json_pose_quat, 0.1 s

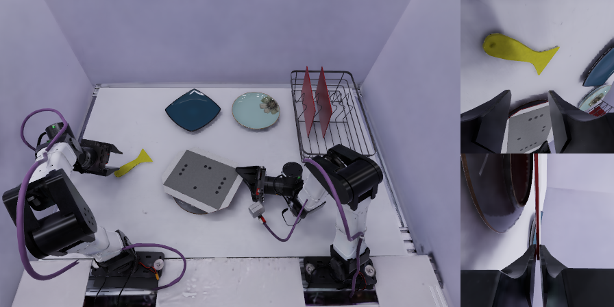R 282 -11 66, 16 97 -16, 2 16 99, 3. L 302 394 90, 48 -8 -87, 86 -15 49, 44. Camera -129 14 855, 52 1 -85, 3 -100 1
{"right": {"position": [0.282, -0.011, 0.066], "rotation": [0.053, 0.059, 0.760, 0.645], "gripper": 0.003}, "left": {"position": [0.302, 0.394, 0.090], "rotation": [0.192, 0.740, 0.624, 0.162], "gripper": 0.044}}

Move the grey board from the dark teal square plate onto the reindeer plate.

{"right": {"position": [0.280, -0.010, 0.065], "rotation": [0.049, 0.060, 0.760, 0.645], "gripper": 0.000}, "left": {"rotation": [0.192, 0.740, 0.624, 0.161]}}
